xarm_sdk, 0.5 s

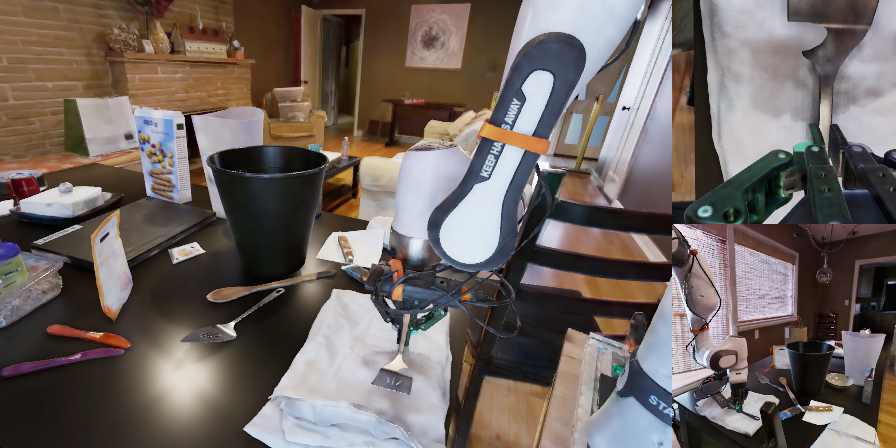R 348 8 35, -2 0 -100, 94 33 -1, 11. Camera 157 500 479, 53 -74 -41, -80 -60 4
arm.set_servo_cartesian([348.3, 8.4, 34.6, -179.2, -0.6, 109.2])
arm.set_gripper_position(107)

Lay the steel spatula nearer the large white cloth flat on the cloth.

arm.set_servo_cartesian([348.5, 7.5, 36.2, -179.7, -0.1, 108.8])
arm.set_gripper_position(1)
